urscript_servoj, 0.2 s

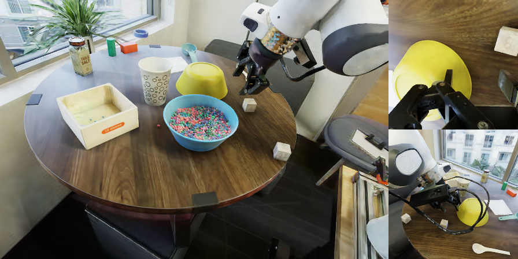R joints 45 -14 -46 -138 -44 143 -17, 545 -52 77, 36 -26 -90, -64 63 -43, 58. Camera 407 512 376, 31 -68 -66, -86 -50 12
servoj([0.7798, -0.2513, -0.8030, -2.4138, -0.7602, 2.5003, -0.2951])
rq_move(79)

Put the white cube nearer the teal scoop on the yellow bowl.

servoj([0.8481, -0.2683, -0.8808, -2.3549, -0.4943, 2.3280, -0.4815])
rq_move(78)
